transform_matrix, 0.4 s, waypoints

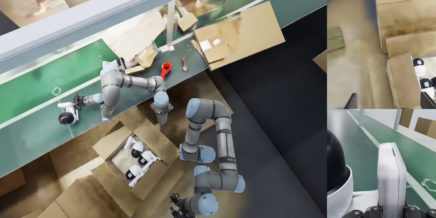R 624 -760 107, 78 -52 -35, -49 -85 18, 25. L 376 334 440, 49 1 -87, 0 -100 -1, 88. Camera 242 56 1419, -16 -21 -96, -78 62 0
right matrix: 0.389 -0.492 0.778 0.624 -0.030 -0.851 -0.524 -0.760 0.921 0.181 -0.346 0.107; gripper: 0.025
left matrix: 0.873 0.002 0.487 0.376 -0.003 -1.000 0.010 0.334 0.487 -0.010 -0.873 0.440; gripper: 0.088

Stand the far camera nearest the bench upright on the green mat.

right matrix: 0.384 -0.488 0.784 0.624 -0.025 -0.854 -0.519 -0.760 0.923 0.180 -0.340 0.099; gripper: 0.000
